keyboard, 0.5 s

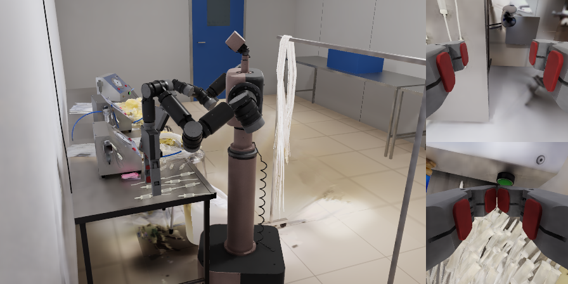R -395 792 2015, -44 86 -25, -50 0 87, 11. L -255 743 1474, 0 100 0, 36 0 -93, 106. Base. Camera 841, 0 34 94, 100 0 0

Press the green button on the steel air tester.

R> a3 f1 s3 x1 B 0 0 -0.2
